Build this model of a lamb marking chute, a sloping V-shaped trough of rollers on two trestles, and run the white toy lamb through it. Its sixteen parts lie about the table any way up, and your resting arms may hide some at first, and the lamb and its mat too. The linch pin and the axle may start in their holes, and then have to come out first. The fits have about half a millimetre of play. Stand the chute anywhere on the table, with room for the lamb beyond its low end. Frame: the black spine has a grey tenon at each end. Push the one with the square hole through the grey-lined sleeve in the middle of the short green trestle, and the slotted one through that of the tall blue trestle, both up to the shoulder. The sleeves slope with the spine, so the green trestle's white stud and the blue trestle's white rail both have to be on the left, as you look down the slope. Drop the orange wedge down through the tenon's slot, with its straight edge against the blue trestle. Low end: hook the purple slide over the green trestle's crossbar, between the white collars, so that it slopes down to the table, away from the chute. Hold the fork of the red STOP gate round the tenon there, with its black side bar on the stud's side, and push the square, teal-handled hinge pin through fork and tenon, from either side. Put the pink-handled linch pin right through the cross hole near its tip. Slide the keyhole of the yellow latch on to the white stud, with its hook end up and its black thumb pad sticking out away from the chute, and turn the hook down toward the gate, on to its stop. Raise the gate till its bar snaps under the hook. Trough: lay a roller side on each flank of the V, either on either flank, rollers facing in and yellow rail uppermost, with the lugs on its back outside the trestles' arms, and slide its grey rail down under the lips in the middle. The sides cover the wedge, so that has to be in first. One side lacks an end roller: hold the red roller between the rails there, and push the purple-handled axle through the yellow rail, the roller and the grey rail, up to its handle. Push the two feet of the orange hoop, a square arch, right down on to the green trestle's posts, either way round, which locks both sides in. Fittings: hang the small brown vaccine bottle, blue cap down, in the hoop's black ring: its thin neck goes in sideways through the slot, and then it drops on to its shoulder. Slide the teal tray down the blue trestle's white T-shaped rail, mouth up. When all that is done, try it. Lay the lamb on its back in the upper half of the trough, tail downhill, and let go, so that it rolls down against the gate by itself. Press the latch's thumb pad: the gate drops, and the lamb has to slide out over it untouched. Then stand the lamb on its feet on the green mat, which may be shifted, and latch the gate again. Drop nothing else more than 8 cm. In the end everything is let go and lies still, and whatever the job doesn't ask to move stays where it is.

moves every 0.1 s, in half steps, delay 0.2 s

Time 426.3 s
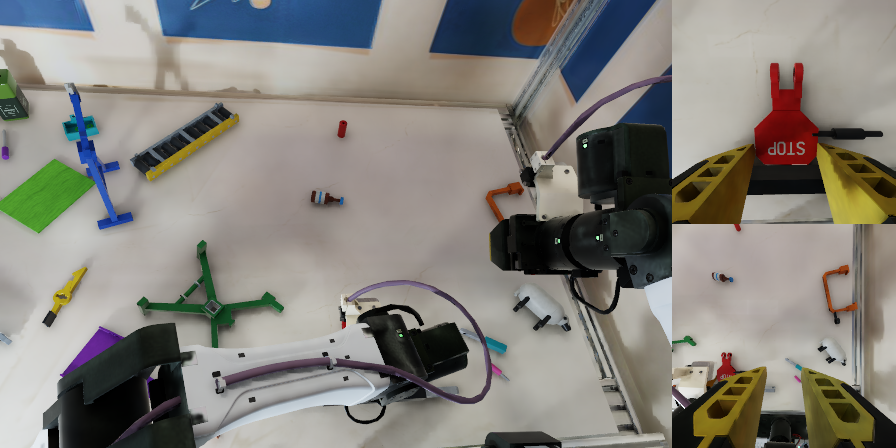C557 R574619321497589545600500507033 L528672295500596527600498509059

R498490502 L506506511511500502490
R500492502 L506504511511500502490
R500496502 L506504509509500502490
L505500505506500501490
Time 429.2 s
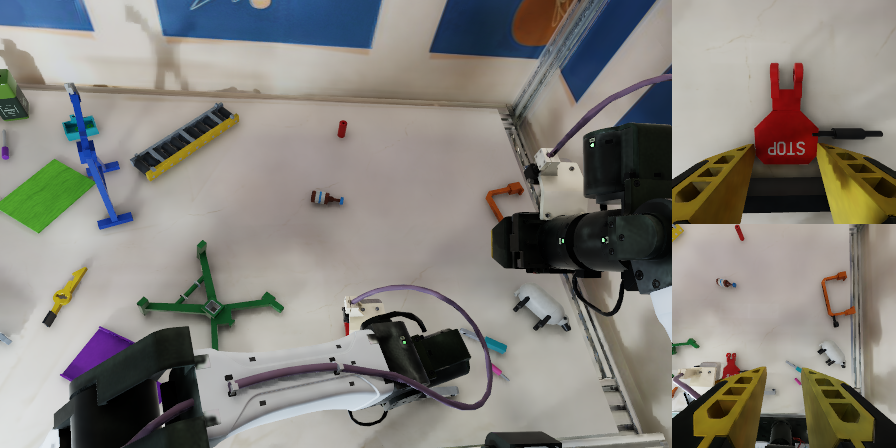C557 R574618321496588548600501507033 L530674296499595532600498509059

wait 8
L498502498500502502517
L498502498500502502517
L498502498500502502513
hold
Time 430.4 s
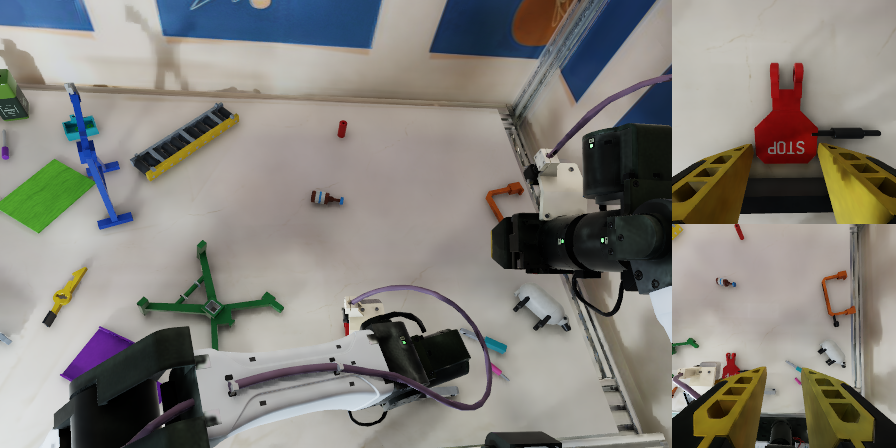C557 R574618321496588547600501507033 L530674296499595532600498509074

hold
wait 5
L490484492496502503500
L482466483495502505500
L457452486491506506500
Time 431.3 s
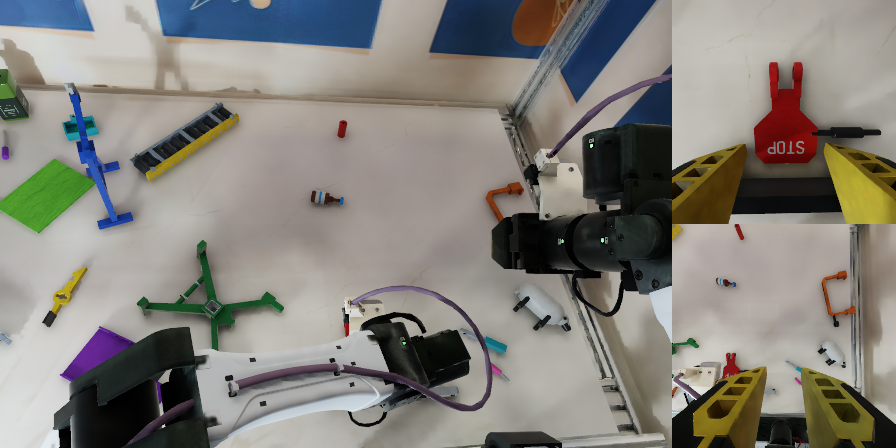C557 R574618321496588547600501507033 L530674296499595532600498508075

L440436493489510504500
L434432496488510502500
L432424507489508498500
L430424518493508495500
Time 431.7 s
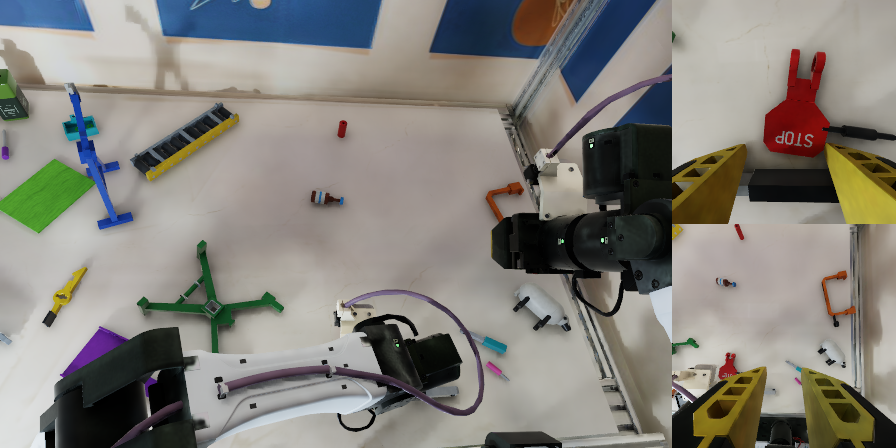C557 R574618321496588547600501507033 L521672293493596527600506503076

L422428517491508498500
L445438513493506495500
R479506498504496501500 L445442513495504495500
R458514496509494502500 L437444512495504495500
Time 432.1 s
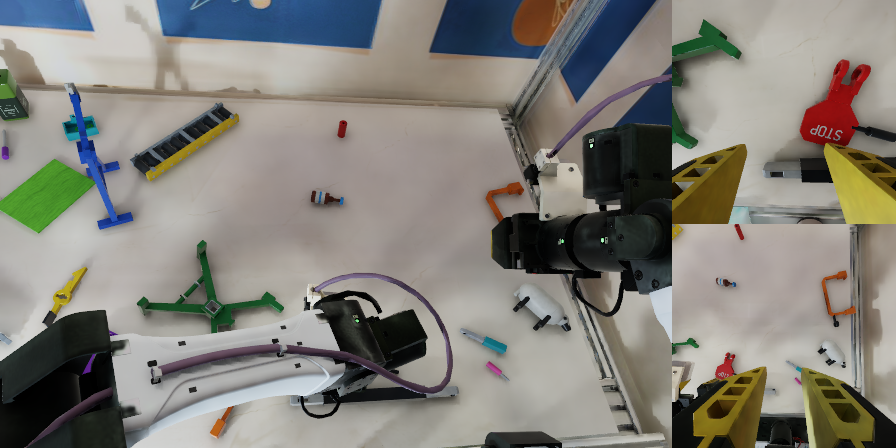C557 R574618321496588547600501507033 L510666295492597523600508500076

R450516495513492504500 L430444516495502495500
R440518495515490505500 L450446516497502493500
R436520496515490505500 L474454511498502492500
R429522493515488505500 L487464505498504492500
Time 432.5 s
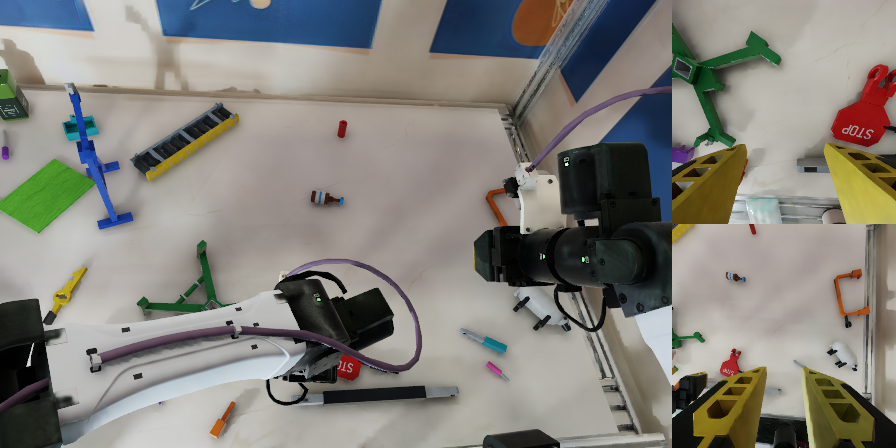C557 R566622318491587549599503513033 L499662297490597520599510499076

R427522494515488505500 L464462505495506495500
R427522494515490505500 L438454508493510495500
R425520492515490505500 L421446513491512496500
R451510501513496504500 L445448511495510493500
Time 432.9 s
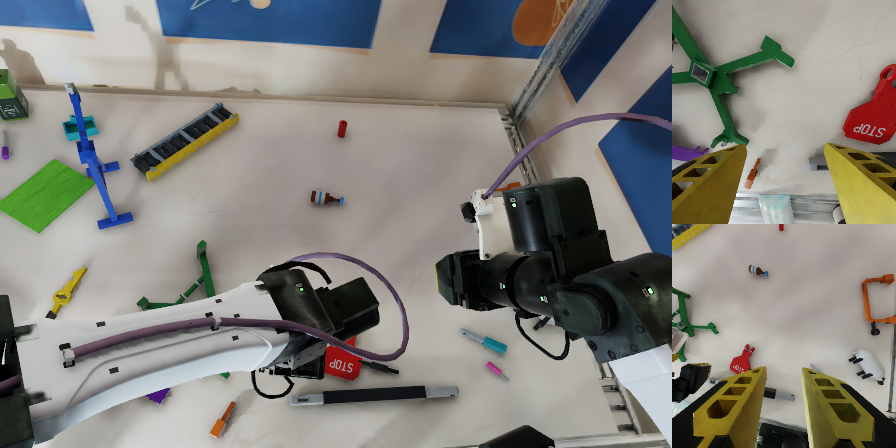C557 R554628314483585550597504526033 L494662297489598517599512495076

R451508501513496506500 L445454509495510493500
R443510501515494505500 L436462508493512493500
R425518490516486507500 L420462509493512493500
R444510496513490506500 L439460512497508493500
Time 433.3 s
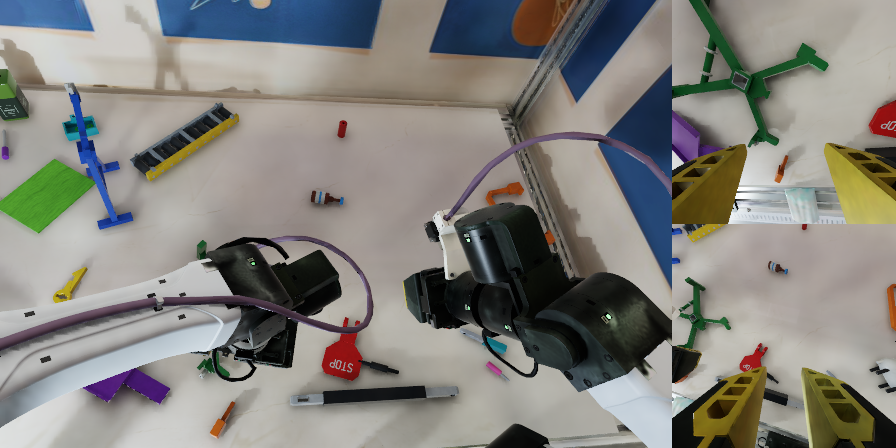C557 R543633310476583551593505535033 L482658299489599513599513490076

R445508500514492508500 L443462509497512493500
R436510498514490508500 L439468510497512493500
R420520487514484508500 L423470511494512491500
R436516494511490506500 L439470512498510490500
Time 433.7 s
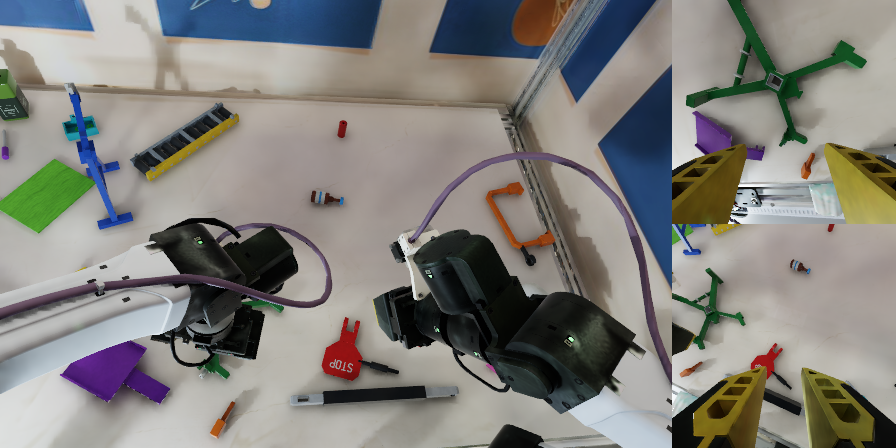C557 R535636307470580551590506543033 L473657301489599510598513486076

R436516496511490506500 L443470511500514490500
R430516495511488506500 L441476511500516490500
R416524488511484506500 L427478514498514488500
R433518492509488506500 L446476517502512487500
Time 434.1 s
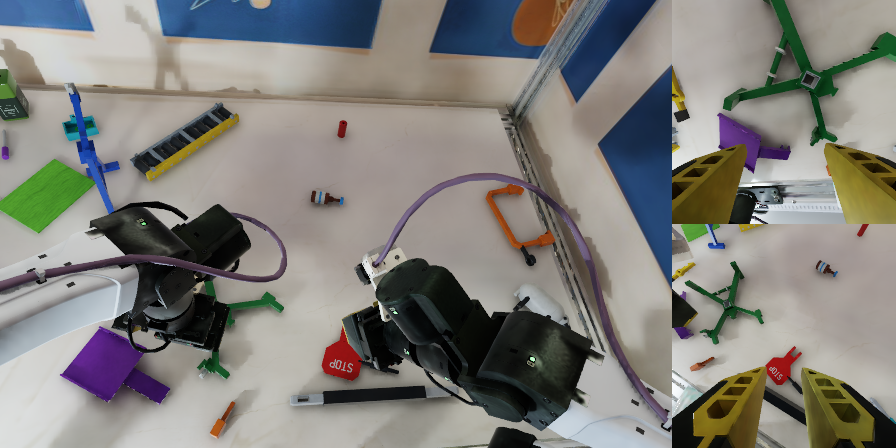C557 R525641303463578550585506553033 L461656303489599507598512482076

R433518492511488506500 L448478516504510487500
R431516489512488508500 L442484515504508487500
R419526481511482506500 L426486518504502487500
R435520488509488504500 L443482521506502489500
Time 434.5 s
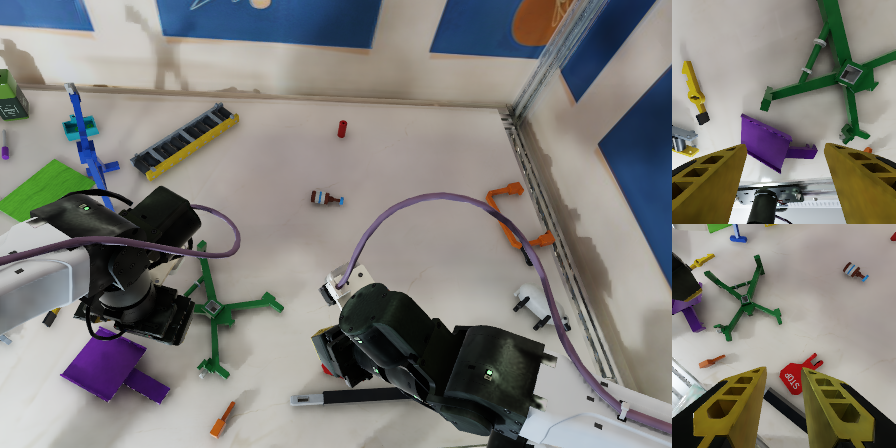C557 R515645299457577548579506561033 L449656304491600503597510479076

R435522488509486504500 L471480520510506488500
R430526483511484504500 L489480516510508488500
R422538474511480502500 L491482516512506488500
R442528483510484500500 L495480517512502489500
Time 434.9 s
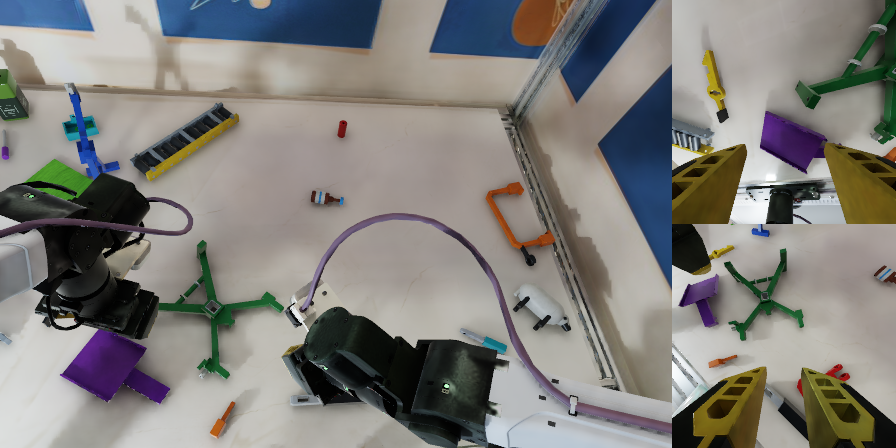C557 R506650296452576544573506569033 L440657305491600501597509479076

R440524487511484502500 L478482523512504488500
R434526484511482502500 L460486526512506488500
R424540474512478500500 L443488529510508488500
R428540477510480498500 L434492529510508488500
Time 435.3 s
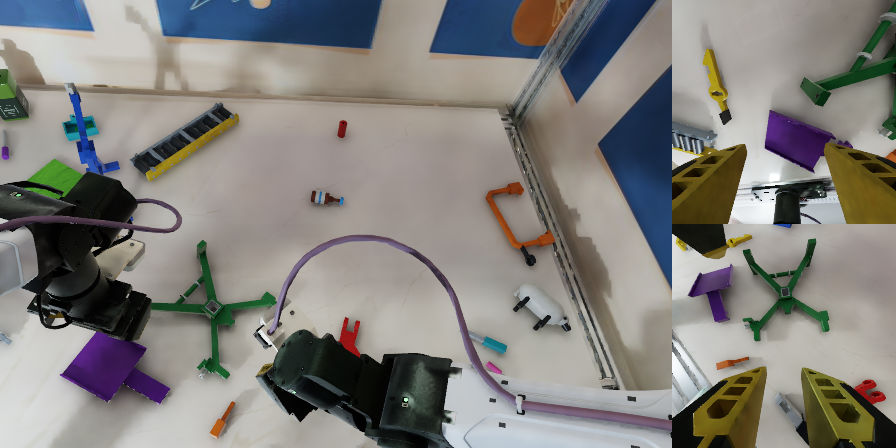C557 R497656292449576541567505574033 L435658306493600499597507478076

R434528486511482502500 L437492531510508488500
R440516495511486504500 L441496530510504490500
R442508497509488506500 L450498528508504490500
R448500496509490506500 L468496526509506492500
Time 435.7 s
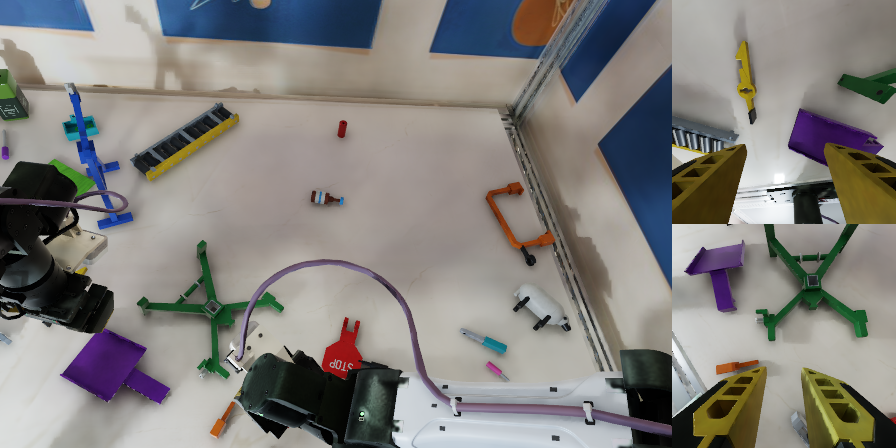C557 R491665288449578537561502580033 L422659307495600498598505479076

R455490499507492507500 L477496527511504492500
R461482499507492507500 L481496528513504491500
R466482503507494507500 L479496528513502491500
R472486501507494505500 L483498526511500494500
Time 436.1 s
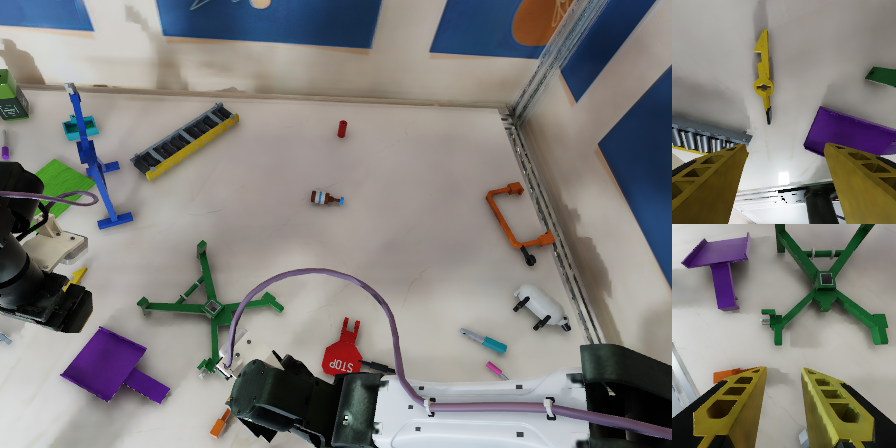C557 R488667288448577537559501581033 L417660307496600496597503477076

R472486501507494505500 L486496525511500494500
R474488501505494503500 L486496525511500494500
R478490500505496503500 L485496525511498494500
R485494499 L485496525511498494500
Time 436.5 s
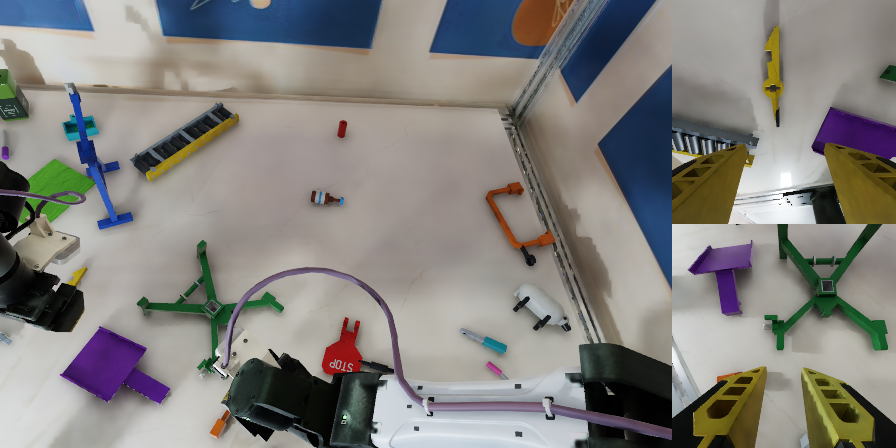C557 R487666288446576537558501582033 L414662308497600495597502477076

R494498499 L490492524511498496500
L495488525513498495500
L499486525513498495500
L499486525513498495500
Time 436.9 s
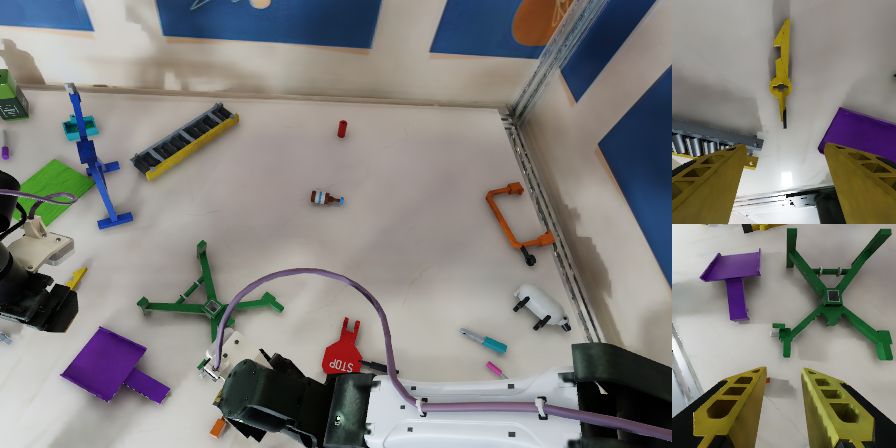C557 R485666288445575537556501583033 L412663308498600494597501477076

L498486523513498495500
L498486523513498495500
L500486520511498496500
L501488518510500498500
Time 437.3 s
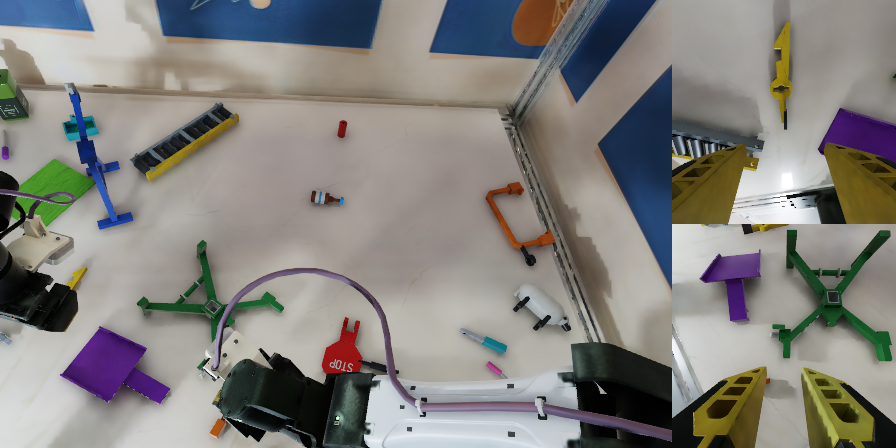C557 R484665288445575537556500583033 L411663309498600496597500477076

L501488516508500498500
L500488512508500500500
L500488508
L499492504
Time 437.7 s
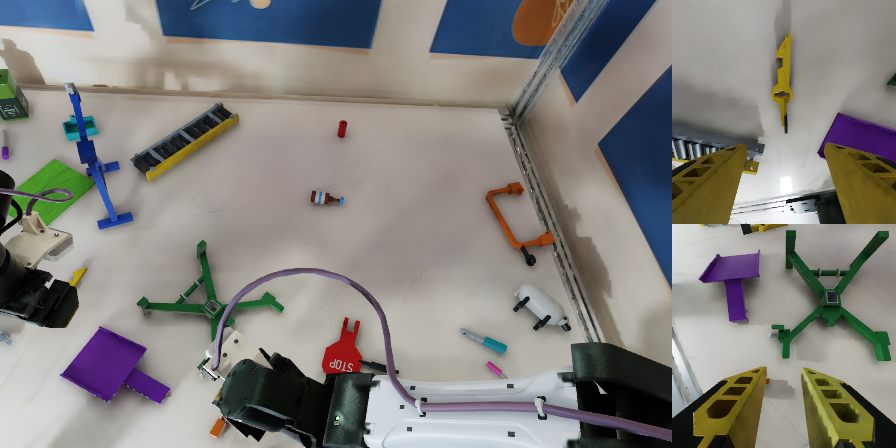C557 R484665288445575537556500583033 L412663310500600498597500477076

L498496502
hold
hold
hold
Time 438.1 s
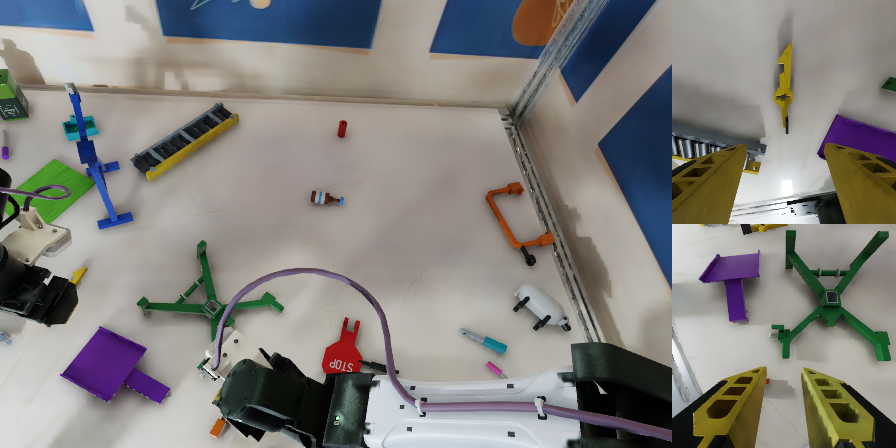C557 R484665288445575537556500583033 L412662311500600500597500477076

R492512510
R485520515
R479524518
R481512516
R480504512
R479502508501498506500
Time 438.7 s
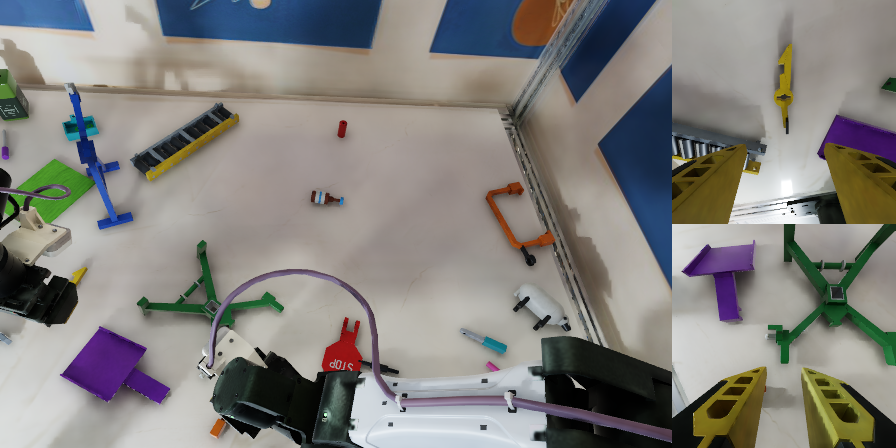C557 R483670290447576538557499582033 L412662311500600501597500477076

R485504505501498506500
R489508506
R489510508
R491512508498498500500
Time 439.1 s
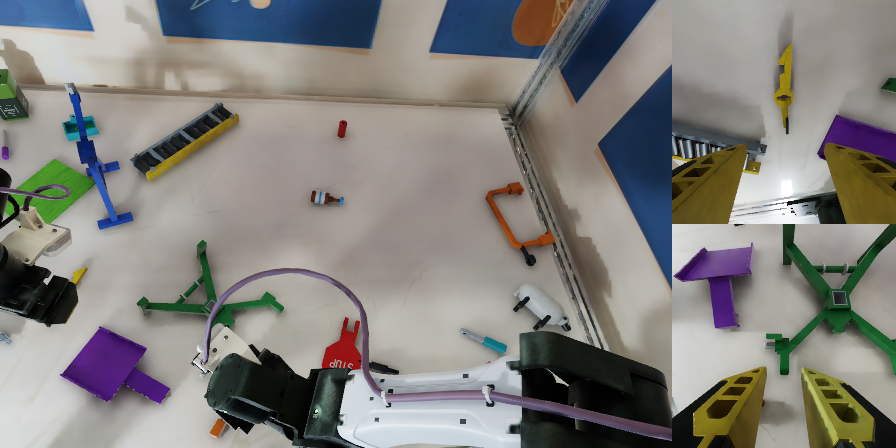C557 R481670291446575539557500582033 L412662311500600501597500477076

R493514505
R493510503
R494506501
R496504499
